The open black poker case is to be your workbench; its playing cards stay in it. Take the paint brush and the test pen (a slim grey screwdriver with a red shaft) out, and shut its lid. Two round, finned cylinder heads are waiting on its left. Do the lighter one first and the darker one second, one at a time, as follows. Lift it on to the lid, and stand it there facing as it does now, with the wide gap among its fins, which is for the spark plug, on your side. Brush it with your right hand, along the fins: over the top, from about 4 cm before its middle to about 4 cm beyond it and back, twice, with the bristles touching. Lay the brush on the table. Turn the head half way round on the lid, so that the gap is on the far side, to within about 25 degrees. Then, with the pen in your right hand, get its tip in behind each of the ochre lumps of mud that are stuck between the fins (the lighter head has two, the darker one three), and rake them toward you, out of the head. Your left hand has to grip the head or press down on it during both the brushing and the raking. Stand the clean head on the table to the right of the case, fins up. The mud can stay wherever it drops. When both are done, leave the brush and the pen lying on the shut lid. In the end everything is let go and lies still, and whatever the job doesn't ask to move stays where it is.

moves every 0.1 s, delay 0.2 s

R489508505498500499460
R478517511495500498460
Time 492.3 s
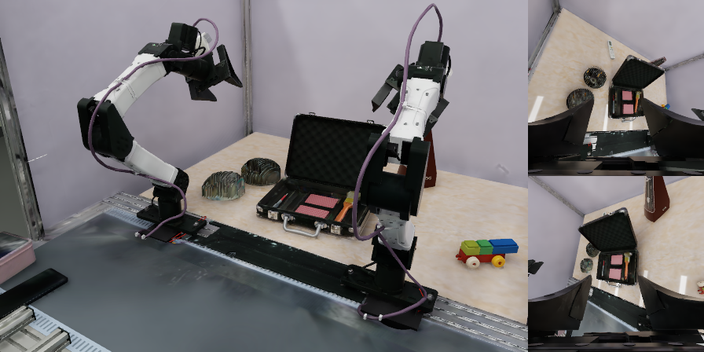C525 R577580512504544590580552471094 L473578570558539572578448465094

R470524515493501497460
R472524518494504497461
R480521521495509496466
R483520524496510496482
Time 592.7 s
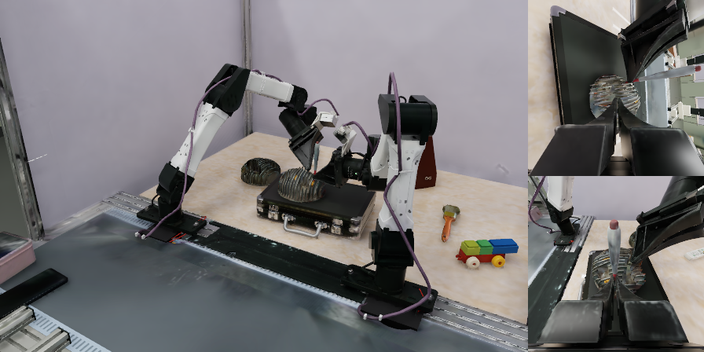C525 R534629536414507550550498586004 L534631550548544424460434437000

R485508461493485502497 L497513508507501503500
R486508461492485502497 L497513509507501503500
R486508462492486502497 L496513508507501503500
R486508463492487503497 L496513508507501503500
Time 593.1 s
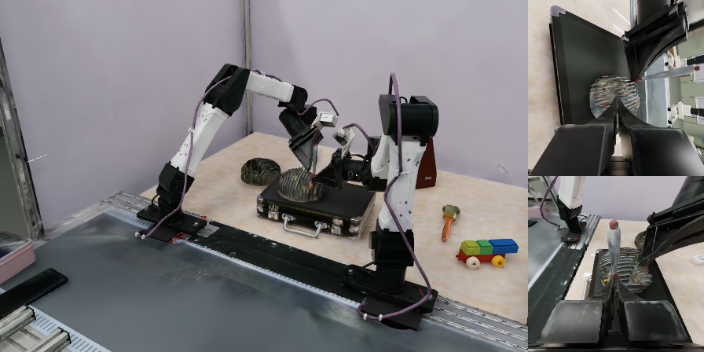C525 R532629532411507545545497589004 L534631550548543424460434437000

R488507468494489502497 L496513508507501503500
R490505474496491501497 L496513508507501503500
R491503476497492501497 L497513508507501503500
R492502479498493501497 L497513508507501503500
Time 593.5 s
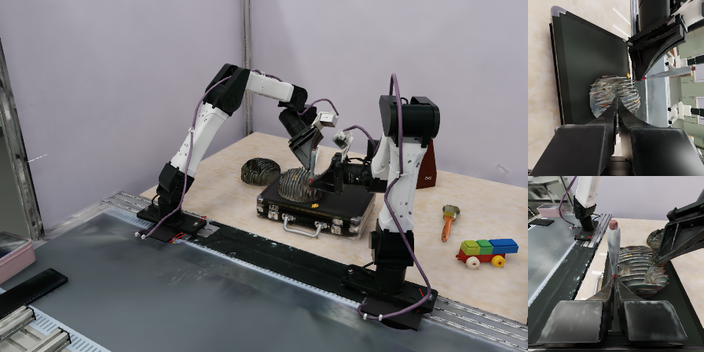C525 R530630526407507536536503593004 L534631550548544424460434437000

R493503482498495500497 L497513508507501503500
R494504484498496500497 L496513508507501503500
R494504486498497500497 L496513508507501503500
R495504487498497501497 L497512508507501503500
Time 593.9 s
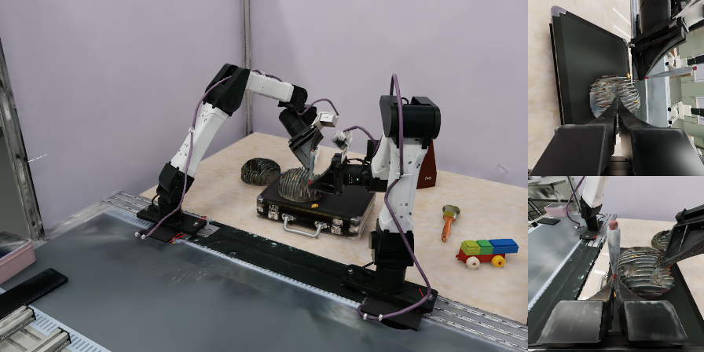C525 R529630524406507533533503594004 L534631550548544424460434437000

R495504487498497501497 L497513508507501503500
R496503489498498501497 L496513508506501503500
R498499495 L496512508506501503500
R499497499 L496513508507501503500
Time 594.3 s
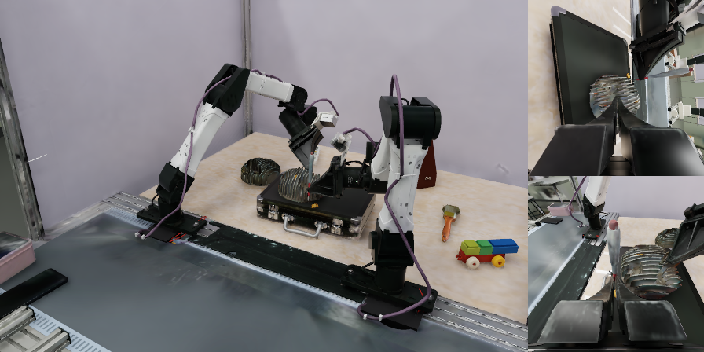C525 R528631521405508531531505595004 L534631550548544424460434437000

R500497500 L497513508507501503500
L496513508506501503500
L496512508506501503500
L496513508507501503500
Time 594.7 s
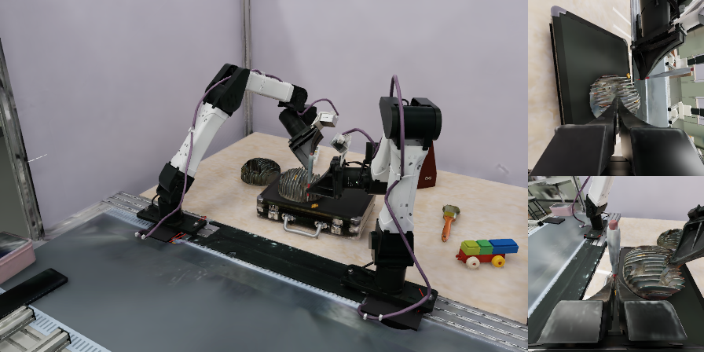C525 R528631521405507530531504595004 L534631550548544424460434437000

L496513508507501503500
L496513508507501503500
R500484499507500499497 L496513508506501503500
R500468497515500499497 L497513508506501503500
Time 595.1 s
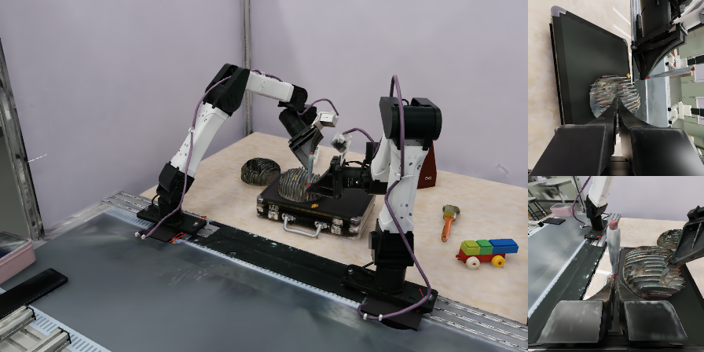C525 R528630520405507530531504595004 L534631550548544424460434437000

R500454496522500499497 L496513508506501503500
R499452497524500498497 L496513508507501503500
R497465509516504499497 L496512508507501503500
R495476521508508500497 L497513508506501503500
